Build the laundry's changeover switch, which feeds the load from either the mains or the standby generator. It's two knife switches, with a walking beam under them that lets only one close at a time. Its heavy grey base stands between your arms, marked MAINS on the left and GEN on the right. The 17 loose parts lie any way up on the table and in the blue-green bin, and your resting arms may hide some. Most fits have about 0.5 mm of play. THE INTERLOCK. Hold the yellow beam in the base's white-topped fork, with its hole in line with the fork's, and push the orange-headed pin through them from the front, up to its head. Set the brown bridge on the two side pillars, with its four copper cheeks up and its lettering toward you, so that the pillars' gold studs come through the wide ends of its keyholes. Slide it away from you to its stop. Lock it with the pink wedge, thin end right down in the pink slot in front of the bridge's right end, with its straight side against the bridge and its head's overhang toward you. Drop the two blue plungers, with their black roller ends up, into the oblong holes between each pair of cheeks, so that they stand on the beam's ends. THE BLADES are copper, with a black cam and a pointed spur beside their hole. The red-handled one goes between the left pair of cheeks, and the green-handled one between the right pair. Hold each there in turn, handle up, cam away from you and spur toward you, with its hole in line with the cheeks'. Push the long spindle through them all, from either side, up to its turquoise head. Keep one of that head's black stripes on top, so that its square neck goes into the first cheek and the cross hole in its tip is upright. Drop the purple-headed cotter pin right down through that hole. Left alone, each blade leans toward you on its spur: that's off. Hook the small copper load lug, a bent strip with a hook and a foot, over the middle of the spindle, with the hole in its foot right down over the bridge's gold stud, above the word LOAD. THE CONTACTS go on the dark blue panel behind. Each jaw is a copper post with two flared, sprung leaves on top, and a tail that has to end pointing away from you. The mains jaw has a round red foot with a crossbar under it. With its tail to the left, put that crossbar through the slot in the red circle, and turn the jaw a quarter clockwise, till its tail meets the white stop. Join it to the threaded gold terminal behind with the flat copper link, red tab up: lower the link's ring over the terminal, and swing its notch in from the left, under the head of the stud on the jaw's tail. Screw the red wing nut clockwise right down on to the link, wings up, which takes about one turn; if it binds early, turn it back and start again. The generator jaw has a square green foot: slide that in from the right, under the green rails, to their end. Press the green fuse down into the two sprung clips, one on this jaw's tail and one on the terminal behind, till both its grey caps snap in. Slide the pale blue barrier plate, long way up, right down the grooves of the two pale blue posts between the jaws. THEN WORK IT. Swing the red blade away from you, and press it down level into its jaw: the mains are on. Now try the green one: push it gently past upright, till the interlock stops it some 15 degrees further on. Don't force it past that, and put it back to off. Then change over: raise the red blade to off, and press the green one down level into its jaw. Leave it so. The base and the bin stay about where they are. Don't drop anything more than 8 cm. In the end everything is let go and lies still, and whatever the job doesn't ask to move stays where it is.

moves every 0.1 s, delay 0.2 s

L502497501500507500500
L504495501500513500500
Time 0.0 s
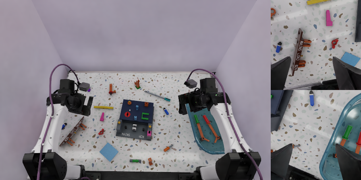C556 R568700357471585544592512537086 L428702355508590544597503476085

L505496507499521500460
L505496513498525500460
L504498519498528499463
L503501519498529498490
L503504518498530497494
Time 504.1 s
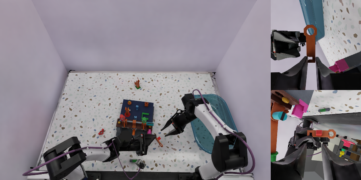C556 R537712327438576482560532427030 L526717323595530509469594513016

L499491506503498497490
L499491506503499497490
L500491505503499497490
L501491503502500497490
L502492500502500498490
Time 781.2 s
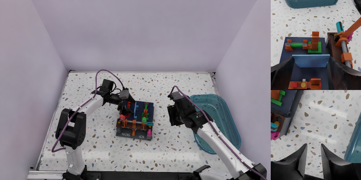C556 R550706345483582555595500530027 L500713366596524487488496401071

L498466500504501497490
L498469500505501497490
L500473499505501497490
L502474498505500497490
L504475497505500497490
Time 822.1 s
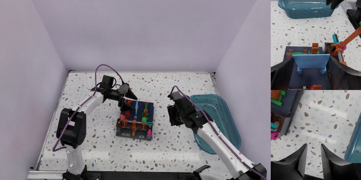C556 R550706345483582555595500530027 L502705366597516483485490402071

L500501501497499502490
L501497503
L501497504
L501497504
L501497504
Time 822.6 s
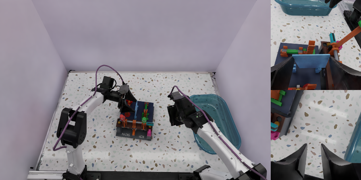C556 R550706345483582555596500530027 L501707365597517483486481403071

L501497504
L501497504
L501497504
L501497504
L501497504
L501495506
L502493507
L502492509
L502491510
L502490511503499500490
L502490511504499500490
L502490512505499500490
L501490513506499499490
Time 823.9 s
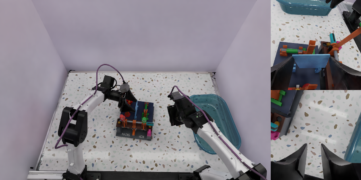C556 R550706345483582555595500530027 L502707366597517482486477404071

L502490513506499499490
L503489513507499499490
L504489513508499499490
L504489514508499499490
L503489514509499499490
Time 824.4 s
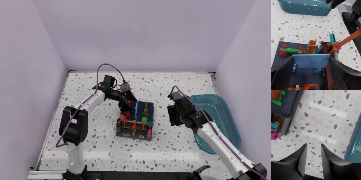C556 R550706345483582555595500530027 L502707366597517481486475404071

L502489515509499499490
L502488514509499499490
L502488514510499499490
L502488513510499499490
L502488513511499499490
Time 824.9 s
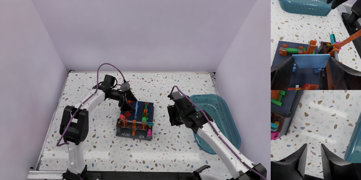C556 R550706345483582555596500530027 L502708367597517481486473405071

L502488513511499499490
L502488512510499498490
L502488510509500498490
L502488507507501497490
L502488507507501497490
L501491506507500498490
